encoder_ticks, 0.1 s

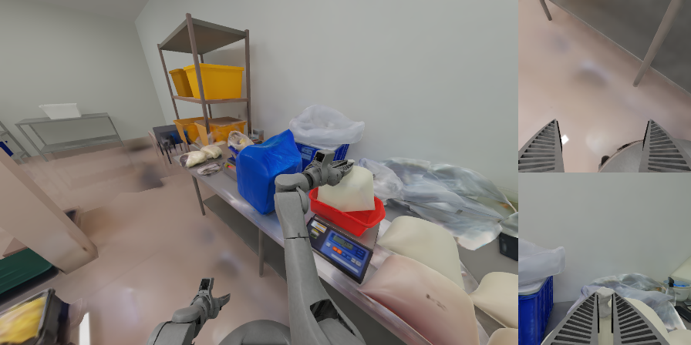R joints -42 25 -14 -110 -27 -33 -63, 593 -342 347, 51 -86 0, -86 -51 1, 18. L joints 84 0 0 -113 0 48 0, 344 232 -228, 51 1 -86, 0 -100 -1, 119. Base. Camera 53 25 622, 86 1 -51, 1 -100 0
1575,2337,1883,798,1741,1676,1328,18,3006,2048,2048,759,2053,2598,2049,119,0,0,2048

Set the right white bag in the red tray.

1563,2334,1886,781,1737,1679,1330,0,3006,2048,2048,759,2053,2598,2049,119,0,0,2050
